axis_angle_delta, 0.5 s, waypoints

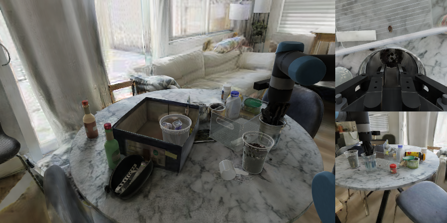R 412 -205 101, -1 1 -100, -17 -98 -1, 20. Camera 107 520 520, 71 -53 -46, -61 -79 -3

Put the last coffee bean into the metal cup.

position: -0.5 0.1 5.9; rotation: -0.09 -0.73 0.67 1.5; gripper: 2.0
